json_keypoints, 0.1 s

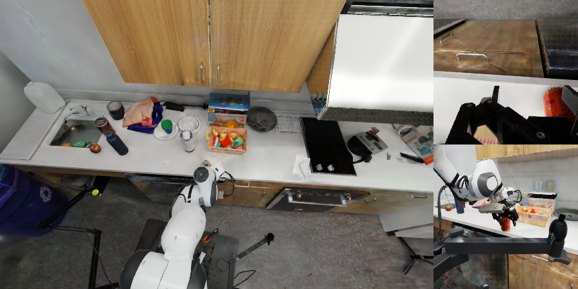R 560 46 280, 31 -8 -95, -25 95 -16, 88. Camera 188 -96 1340, 49 18 -85, 36 -93 1
{"arm": {"points": [523.0, 54.8, 394.2, 573.8, -5.8, 289.1, 546.5, 97.1, 271.8]}}

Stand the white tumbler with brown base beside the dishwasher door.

{"arm": {"points": [491.0, 101.5, 416.8, 542.4, 34.5, 316.0, 527.3, 139.3, 296.1]}}
